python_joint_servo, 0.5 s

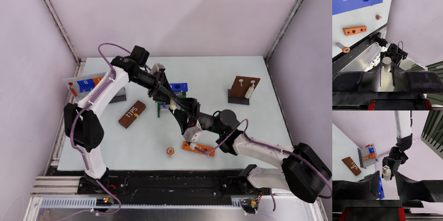R joints 43 69 27 55 -33 -64, 232 0 303, 22 95 20, 26 -26 93, 48. L joints -25 106 101 -62 59 -46, 272 5 292, -17 -87 -47, 23 -50 84, 23. Camera -179 16 960, 51 2 -86, 1 -100 -1
right.servo_j([0.753, 1.203, 0.478, 0.962, -0.574, -1.117])
right.gripper.move(0.048)
left.servo_j([-0.431, 1.849, 1.763, -1.078, 1.033, -0.807])
left.gripper.move(0.023)

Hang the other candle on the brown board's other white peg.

right.servo_j([0.757, 1.213, 0.482, 0.952, -0.562, -1.132])
left.servo_j([-0.431, 1.849, 1.763, -1.078, 1.030, -0.805])
left.gripper.move(0.000)
